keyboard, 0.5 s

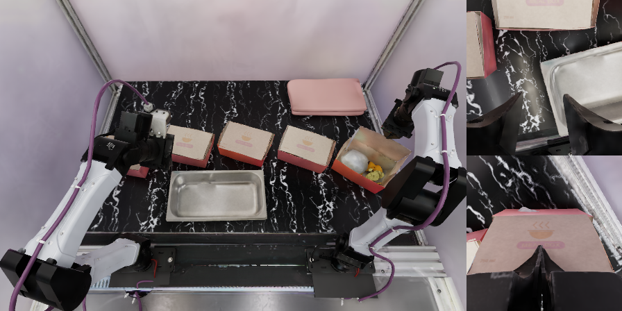R 483 670 467, 28 89 36, 80 -1 -60, 0. L -224 662 377, 14 81 57, 97 0 -24, 49. Camera 853, -1 86 51, 100 1 0

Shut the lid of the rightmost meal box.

R> a32 f41 s40 i1
